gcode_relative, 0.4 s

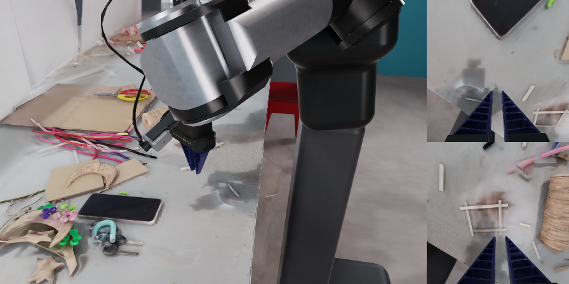R 289 -61 77, 0 1 -100, 75 -67 -1, 18. L 238 169 58, 0 0 -100, 78 -62 0, 17. Camera 71 831 520, 16 -85 -50, -98 -19 0

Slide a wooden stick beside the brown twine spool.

T1 G91 G1 X0.7 Y0.2 Z0.8 A0.0 B0.0 C0.0 S18.2
T2 G91 G1 X0.0 Y0.0 Z0.0 A0.0 B0.0 C0.0 S18.7
